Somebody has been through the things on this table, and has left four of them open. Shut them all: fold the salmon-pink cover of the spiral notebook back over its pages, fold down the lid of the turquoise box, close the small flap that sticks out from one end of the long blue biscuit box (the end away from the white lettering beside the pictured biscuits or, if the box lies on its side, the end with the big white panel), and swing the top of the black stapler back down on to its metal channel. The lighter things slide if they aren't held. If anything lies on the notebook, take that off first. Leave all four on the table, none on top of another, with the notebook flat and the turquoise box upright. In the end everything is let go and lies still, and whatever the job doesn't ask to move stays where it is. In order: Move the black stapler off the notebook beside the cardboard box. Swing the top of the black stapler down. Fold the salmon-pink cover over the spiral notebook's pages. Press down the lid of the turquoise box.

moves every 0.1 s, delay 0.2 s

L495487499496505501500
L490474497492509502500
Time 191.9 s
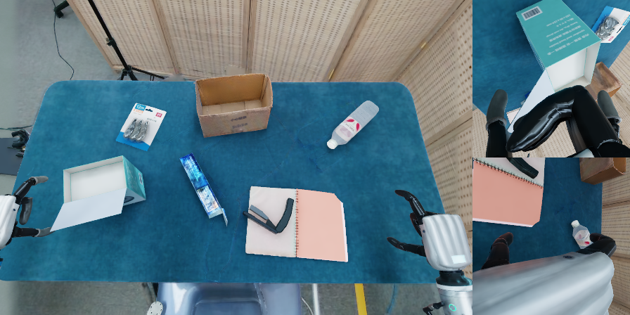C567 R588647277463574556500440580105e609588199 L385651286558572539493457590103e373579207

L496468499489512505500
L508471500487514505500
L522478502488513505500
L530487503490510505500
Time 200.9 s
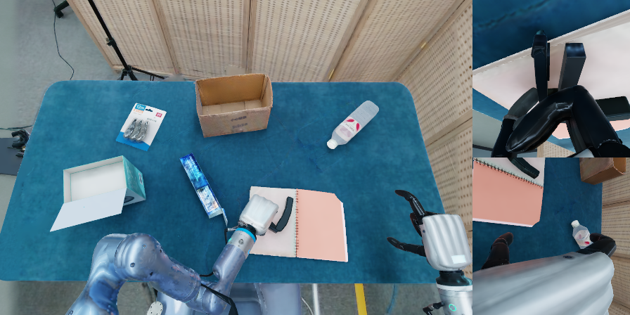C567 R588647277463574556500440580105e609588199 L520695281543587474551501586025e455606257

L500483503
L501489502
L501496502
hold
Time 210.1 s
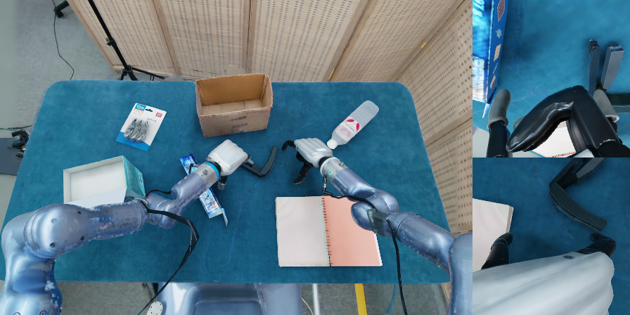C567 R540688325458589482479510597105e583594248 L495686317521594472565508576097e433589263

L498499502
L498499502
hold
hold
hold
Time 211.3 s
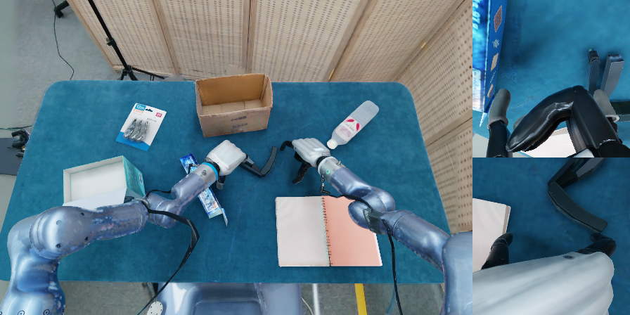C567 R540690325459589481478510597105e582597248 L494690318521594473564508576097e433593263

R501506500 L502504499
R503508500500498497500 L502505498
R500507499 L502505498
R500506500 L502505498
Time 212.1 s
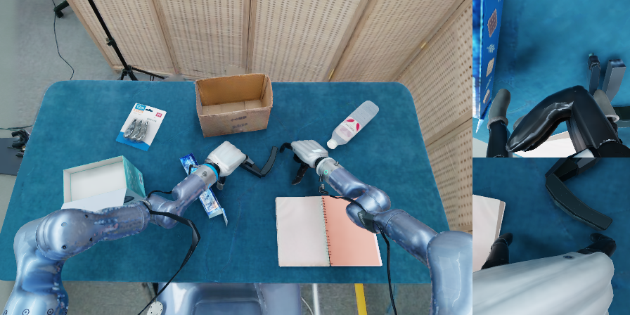C567 R540694326460589480477512597105e580600249 L494691319521594473564507576097e433595263

L501502497
L501502497
L501502498
L501502498
L501501498
L501501498
L501501498
L501501498
L501501498
L501501498
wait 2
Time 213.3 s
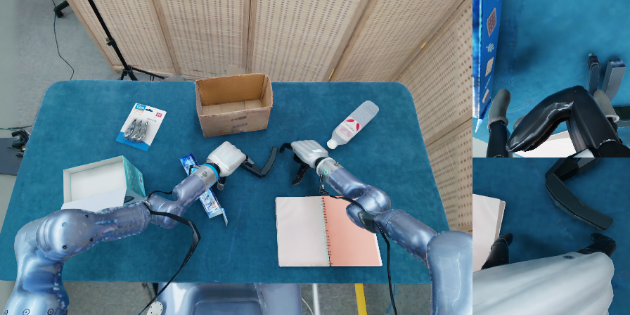C567 R540694326460589480477512597105e578600250 L494692318522594473564507576097e433595263

R491499504499500500500 L500502499
R483499509498499499500 L499503499
R476498512497498499500 L499502500
R475499512498497498500 L499502500
R472500511499496497500 L499502499
R470500509497497497500 L499501499
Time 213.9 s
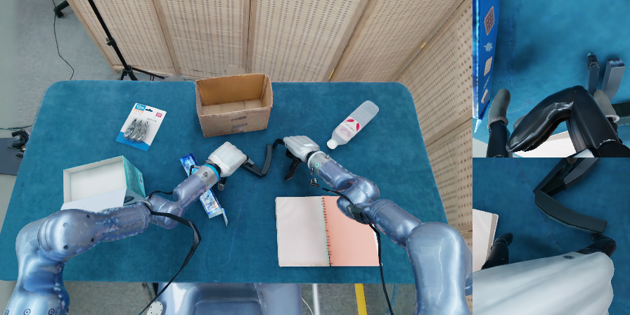C567 R531693330460589476476515596105e570599254 L494692319522594473565507576097e434596263

R469500504497496497500 L498501500
R469500500499495496500 L498501500
R473500496499497498500
R477499494498499499500
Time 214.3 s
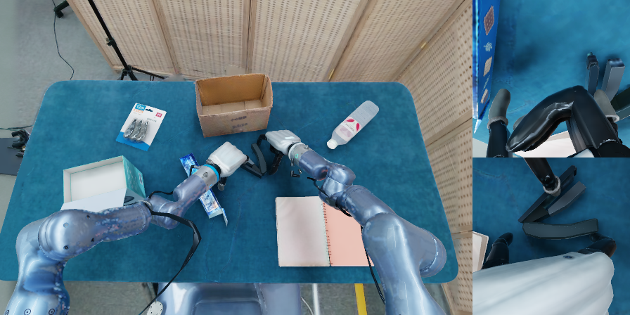C567 R519693332464589471472519594105e559597258 L494692318522594473565507576097e434596263

R484499494
R488499494498499500500
R497495502e485491503 L499497500
R505491509 L499493500
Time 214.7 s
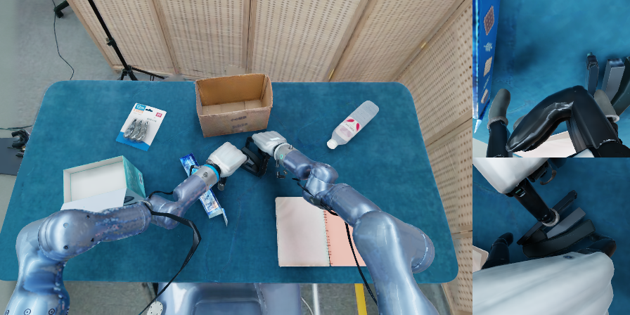C567 R511693330464588468472522593105e553595259 L494692318522594473565507576097e433595263

R507484508500496497500 L499484501
R504480502499496497500 L499476504
R503474502499497497500 L500471509
R502471502498498498500 L500470511503500499500
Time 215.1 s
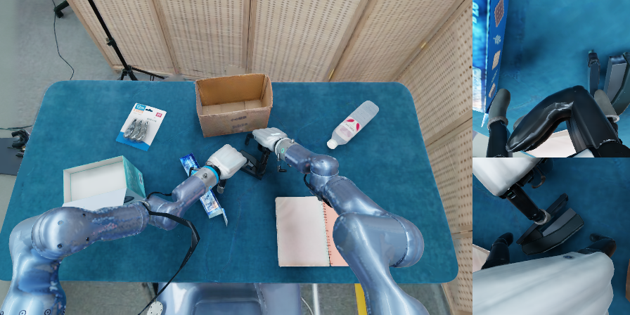C567 R512686332466587465470525592105e547589260 L494688315520593470565510575098e433590263

R502482501499498498500 L500479510
R502494501 L500487510
R501501499 L501493507
L502492508
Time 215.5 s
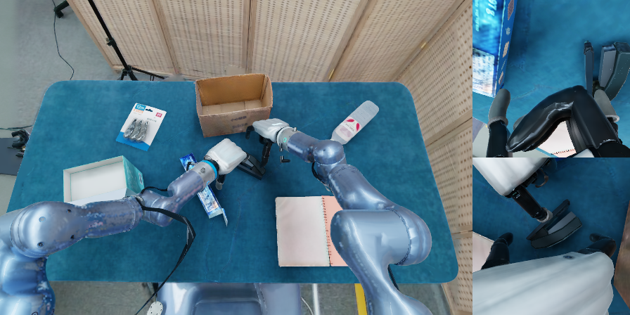C567 R513680333468587464469526591105e545584260 L494683316520593470566510575098e432586263

L501492508
L501492508
L501494506
L501497503
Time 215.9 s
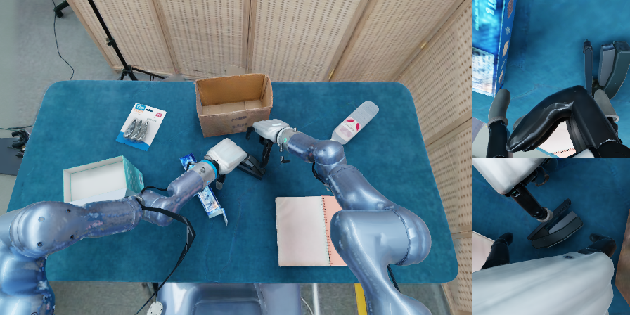C567 R513680333468587464469526591105e545584260 L494682317521593471566509575098e432585263

L500498503
L500499502
hold
hold
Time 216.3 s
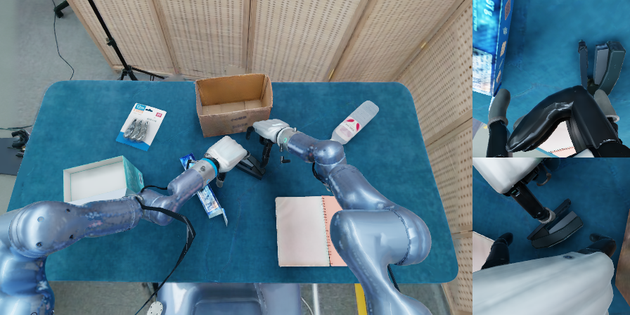C567 R513680333468587464469526591105e546583260 L494681318521594472565508575098e432585264

hold
R510501494498505501500 L502501495500501501500
R519501487496511501500 L505502491500503501500
R527501484494517502500 L508502488499505501500
R528500482493519503500 L508503487500505501500
R530500481493520504500 L510504484500506501500
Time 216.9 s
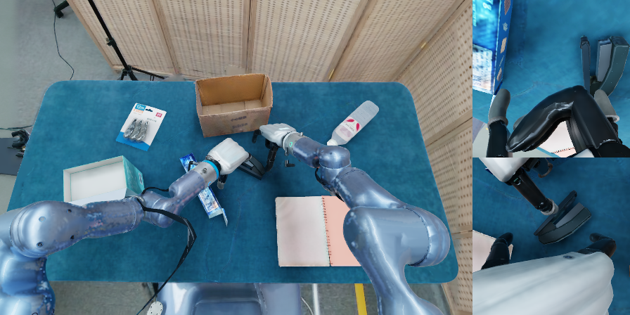C567 R519680328463586464480530593105e551579259 L496682315519594471568509573098e433585264

R530499481491520504500 L511504483500506502500
R518500488497513502500 L507503489499504501500
R518500488498512501500e548512485 L507503489499504501500
R524500483497516502500e548509483 L508504486500505501500
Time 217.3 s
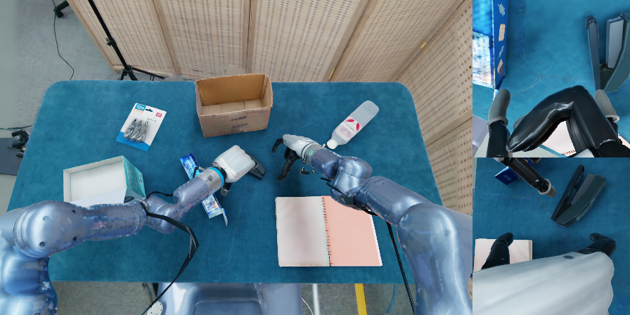C567 R531681322452580465501540592105e564575256 L499683310516594469573510568098e434584264

R522499491499510499500 L508503488500504501500
R519499489497510500500 L507504488499504501500
R523499483495515502500 L509504485499505501500
R522500488496511500500 L507504487499505501500
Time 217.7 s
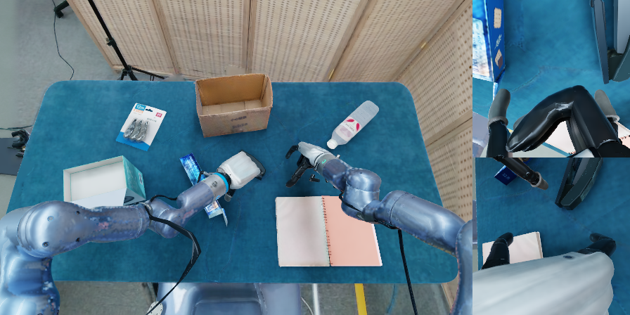C567 R537681316444578472516544589105e576577252 L502683306513594469576511564098e435584264

R520500488496510501500 L508503487500505501500
R524499483495515502500 L509503485500505501500
R521501488496511501500 L507503487499504501500
R519500488496510501500 L507504488499504502500
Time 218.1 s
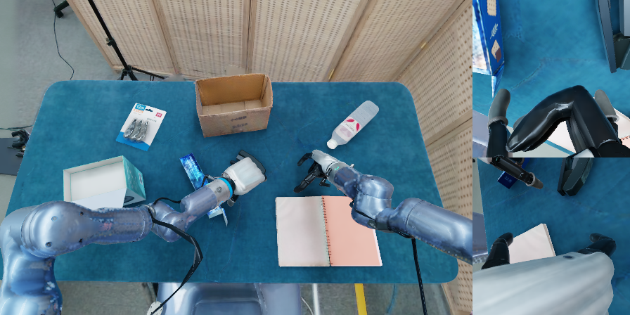C567 R548681310438575478532550580105e580574249 L505684300510594468580512559098e437584264

R524499484495515502500 L509504486500506502500
R521500487496511500500 L507504488500504501500
R521500487496511501500 L506504487499504501500
R526500483494516502500 L509504484500506501500
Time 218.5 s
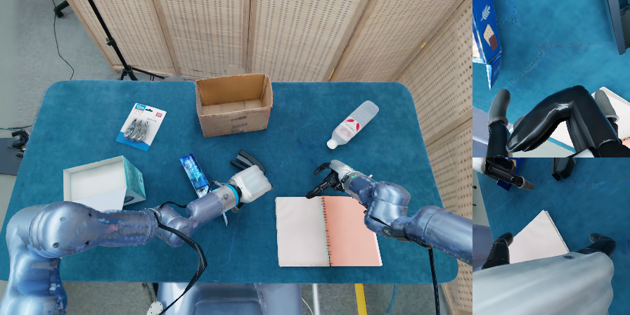C567 R556681305434573484543554572105e583571246 L508685296506594467583514554098e439584263

R521501487496511500500 L507503487500505501500
R520501487496511501500 L507503487499504501500
R525500483494515502500 L509503486499505501500
R521500487496511501500 L507504487499504501500
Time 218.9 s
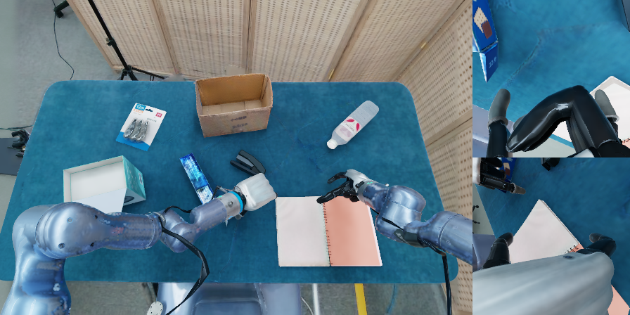C567 R565681299429570493555561558105e586569243 L511686291503594466586515548098e441585263

R520500487496511501500 L508504487500505501500
R525501483495516502500 L510504484500506502500
R520501488496512501500 L507503488500504501500
R521501487496511501500 L506503487499504501500
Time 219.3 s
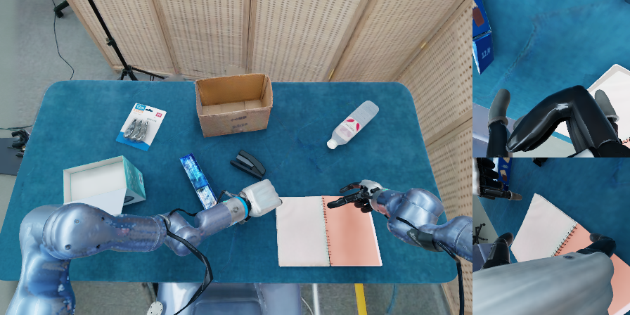C567 R574681293427569502563565543105e589568240 L515687286499594466589516542098e444585263

R525501483495516502500 L508504485499506502500
R533503479493519501500 L510505481499507502500
R530503481494517502500 L510504483500506501500
R518502488496511502500 L506503489500504501500
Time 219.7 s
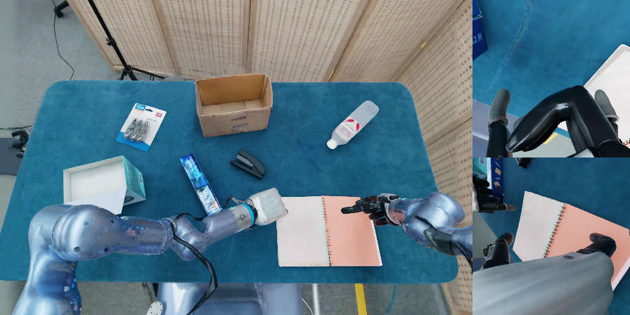C567 R584682286427568512568569524105e591567237 L518689280495594466592518536098e447585263

R514502490497510501500 L505502491500503501500
R514502491497511501500 L505502492500503501500
R516503488496510501500 L504503492
R512503491497507501500 L503503493499502500500
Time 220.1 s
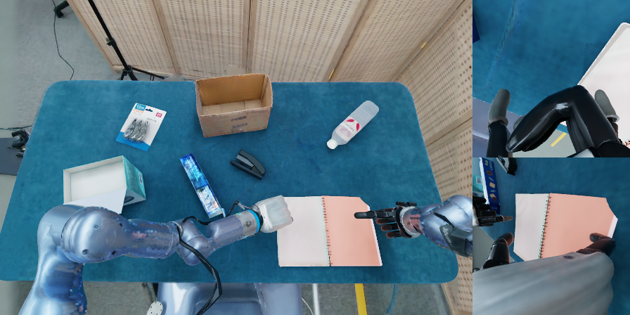C567 R591683282429567520570571510105e593568235 L520689277492594466593519532098e449585262

R509503493498506501500 L503502494500502500500
R507502494498505501500 L502502495500502501500
R506502495498505501500 L502502495
R505502496499505501500 L501502495499502501500
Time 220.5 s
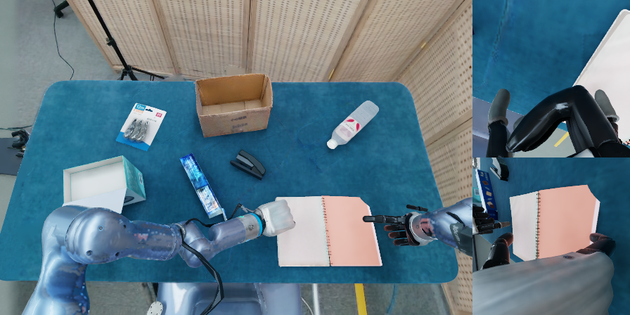C567 R595683279430567524570572502105e595569233 L521689275491594466593519530098e450585262

R505502495499504501500 L501502495
R505502495498504501500 L502501496
R504501496499503501500 L502501496
R501501498 L501502497
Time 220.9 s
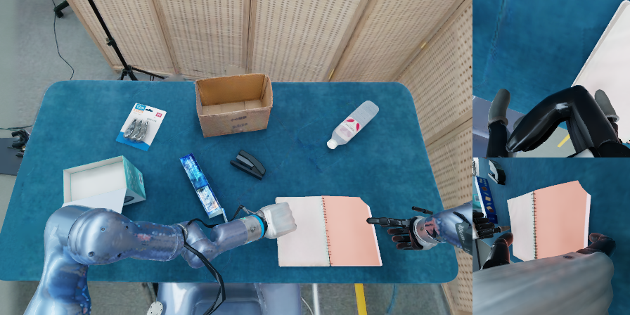C567 R597684278431567526569572497105e595570233 L522690274490593466594520529098e450585262

L500502498
L499502499
hold
hold
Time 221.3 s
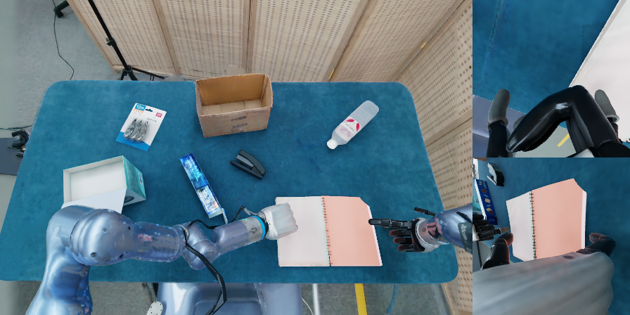C567 R597684277431567527568573496105e596570233 L522690274490593466594520528098e451586262

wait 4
R498505499 L500505500
R497509499 L501509500
R497510498 L501509499
R499508498 L500508500
R500506499 L500506500
R501505500 L501505500
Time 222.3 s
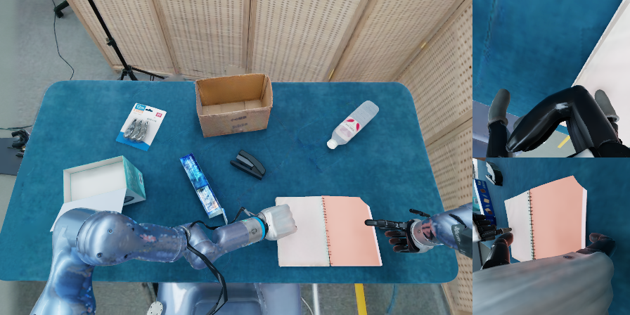C567 R596688277430566527568573496105e596572233 L522694274490593466594520528098e451589262

R501503500 L501504499
R501503500 L499505498
R502503500 L498507498
R501504500 L498508497
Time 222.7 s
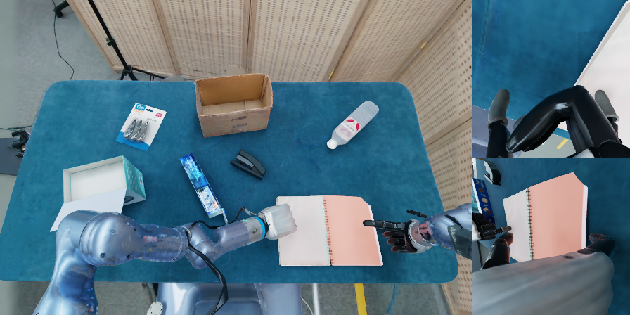C567 R596689277430566527568573496105e596573234 L523694275491594466594519528098e451590261

R501503500 L496507496
R500503500 L495507495
R501502499 L494507495
L494506495
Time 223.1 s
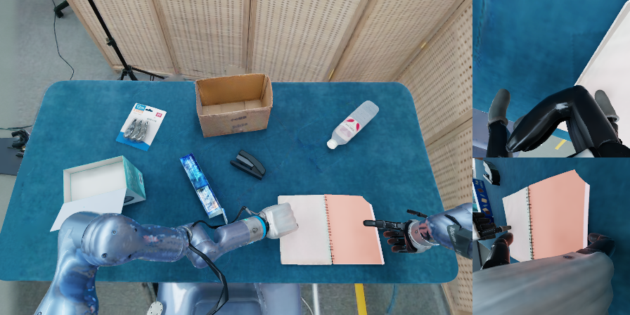C567 R596689277431567527568573496104e596573234 L524695275492594467594518529098e451591261

L494506495
L494506495
L494506495
L494506495
L494506495
L494506495
L494506495
L495506495
L494506495
R500499499 L494506495
R500497499 L495506495
R500498500 L494506495
L494506495
L495506495
L494506495
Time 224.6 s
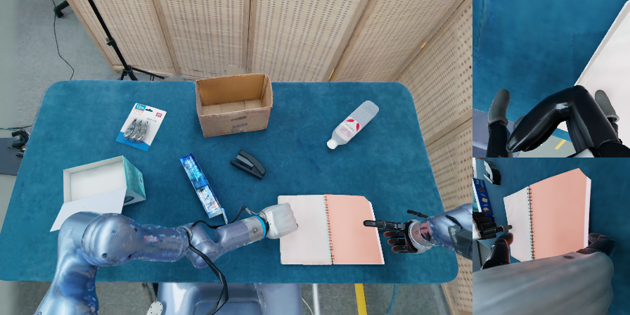C567 R596689277430567527568573496104e596573234 L524695275492594467594518529098e451592261

L494506495
L495506495
L494506495
L494506495
L495506495
L494506495
L494506495
L494506495
L495506495
R500501499 L495505495
L494505495
R498501499 L494505495
R495501500 L494505495
R494501500 L494505495
R493501500 L495505495
R490501500 L495505495
R490501500 L495505495
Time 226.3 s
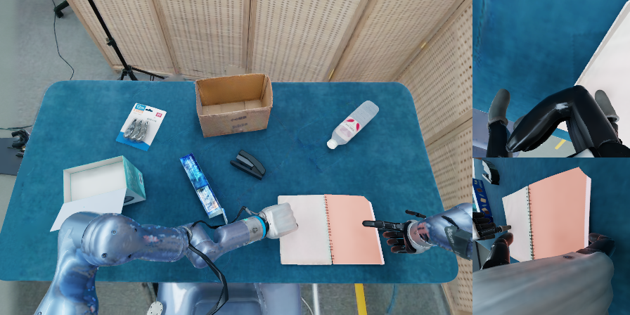C567 R595689277432568527569572496104e595572235 L524695275492594467594518529098e451591261

R490501500 L495505495
R491501501 L495505495
R491501501 L495505495
R491501501 L495505495
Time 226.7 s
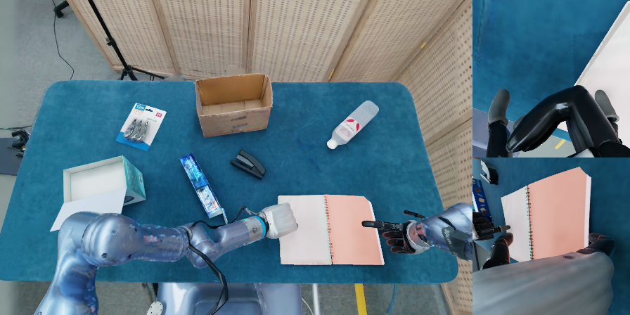C567 R595689276432568527570571496104e595572235 L523695275492594467594518529098e451591261

R491501501 L495505495
R491501501 L495505495
R491501501 L495505495
R491501501 L495505495
R491501501 L495505495
R491501501 L495505495
R491501501 L495505495
R491501501 L495505495
R491501501 L495505495
R493495501500500502460 L495505495
R494489501500500502460 L495505495
R496486501500500502460 L495505495
R496486502500500502460 L495505495
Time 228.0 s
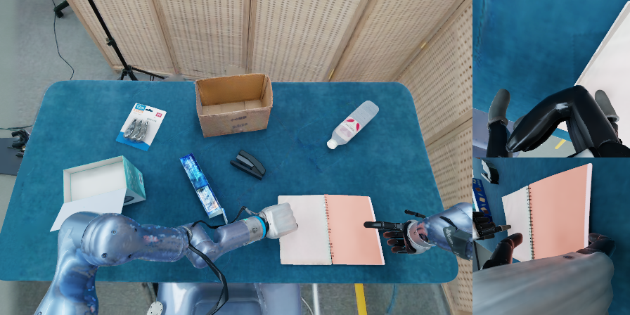C567 R596686276432568527570571496076e595570234 L523695275492594467594518529098e451591261

R495486502500500503460 L495505495
R495486502501500503465 L495505495
R485481502501501502477 L495505495
R476476501 L495505495
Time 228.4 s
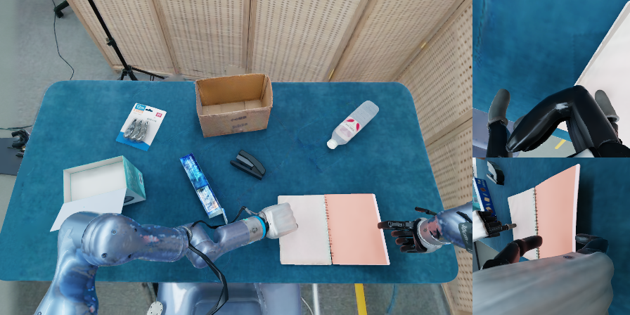C567 R597681277432568527570572496024e594566232 L523695275492594467594518529098e451591261

R476473501 L495498495
R473475500 L495492495
R481484500 L497493497
R479488500 L490491502
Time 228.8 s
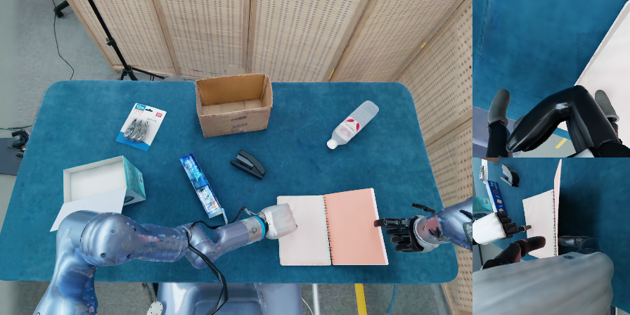C567 R587671277431567527569573495018e592559231 L522694274490593465594520528098e450589262

R472487499 L479489504
R472487500 L478490506
R471491500 L478491506
R467493500 L475491505
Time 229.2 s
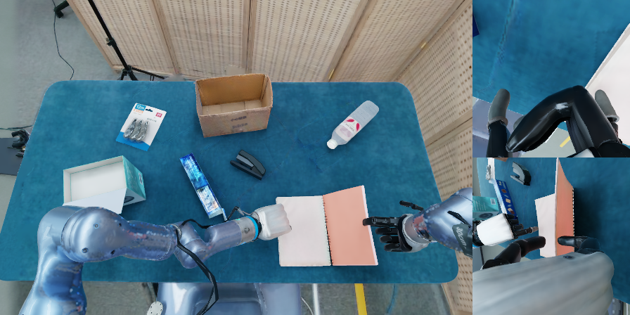C567 R577666277431567527568573495018e588555232 L516690275490593465594521528098e445585263

R465495499 L474491506
R465499499 L486492504
R465502499 L496493501
R468502499 L501493500
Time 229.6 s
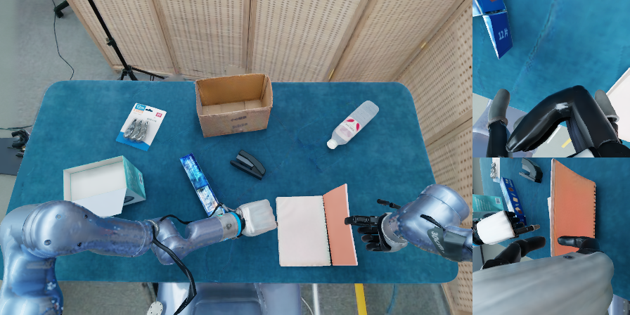C567 R562664277431567528569573495018e583553236 L507687276490593465594521528098e437582263

R474500499 L501493501
R479499499 L501493501
R482499499 L501494500
R485500499 L501494500
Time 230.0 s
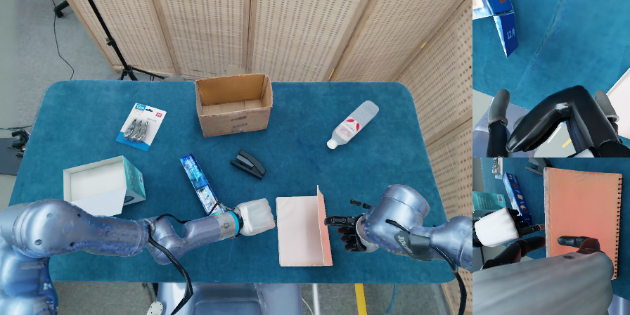C567 R552665277431567528569573495018e579553240 L507685276490593465594521528098e437580263

R490500499 L501496501
R495497499 L502496501
R497494500 L502495501
R497492501 L501494501
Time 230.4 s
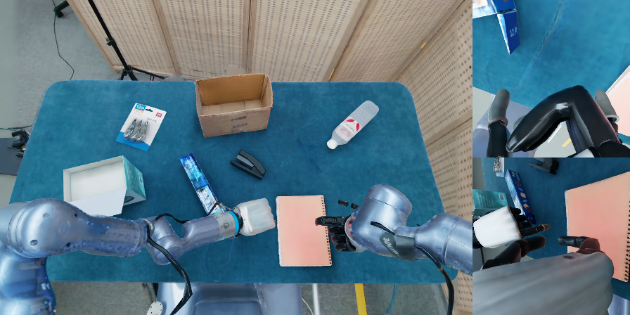C567 R548664276431567527569573496018e577553241 L507684276490593465594521528098e437579263

R497492501 L501495501
R497492501 L502495500
R497494500 L502495500
R498497500 L501497501
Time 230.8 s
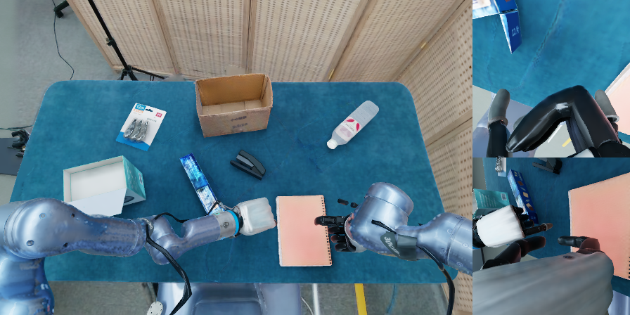C567 R547661276431567527569573496018e576552241 L507683276490593465594521528098e436578263

L501498501
L501498501
L501498501
L501498501
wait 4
R514495501500500500540 L486498504504503503500
R527490501500500500540 L472496507508505506500
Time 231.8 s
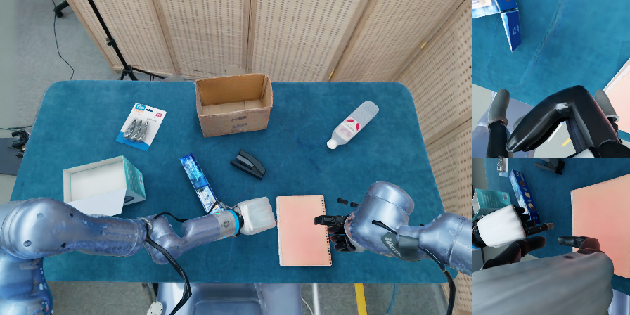C567 R547661276431567527569573496018e577551240 L507682276490593466594521528098e436576263

R523492502501501500540 L476498507506503505500
R522492502501501500540 L476497507505503505500
R524491502500500501536 L473496508507505506500
R526491503500502500519 L472498508507504506500
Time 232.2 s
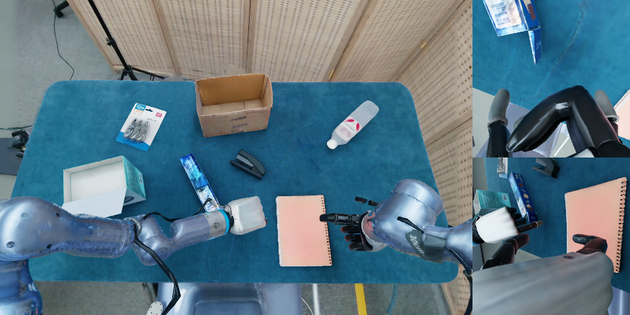C567 R557657276430567526569573497086e581549234 L496680279480595476594526524098e433572262

R521493502500502500508 L478498505505503504500
R516495501 L482498504504502503500
R514496501 L485499504504502503500
R511496501 L488500503503501503500
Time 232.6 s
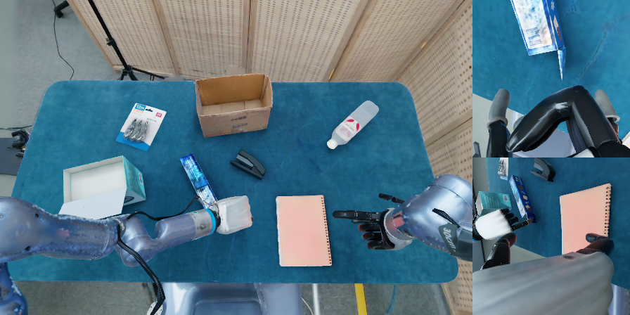C567 R564654277430567526568573496097e583548231 L488679281474595484593529522098e431569261

R509497501 L490500503
R508498501 L492499503502501501500
R508498500 L491499502502501502500
R508497500 L491500501502501502500
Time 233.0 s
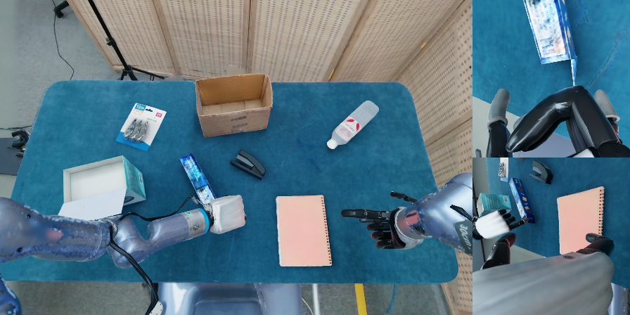C567 R568653277430567526568573496097e584547229 L484679282471595488593531522098e430567261

R507498501 L492500502
R505499501 L495500502501501501500
R503499500 L496500501
L498501500
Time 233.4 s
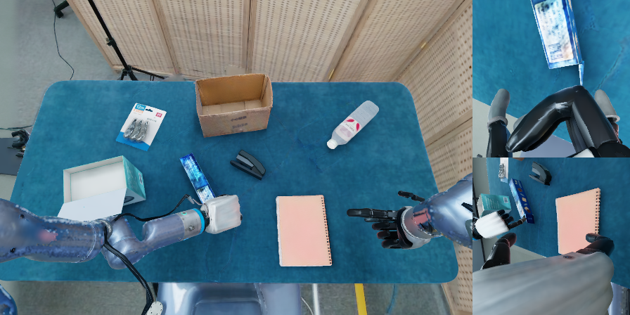C567 R570652277430567527568573496097e585547228 L482678283470595490592532521098e429567261

hold
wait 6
L500509500
L500519500
L498524499
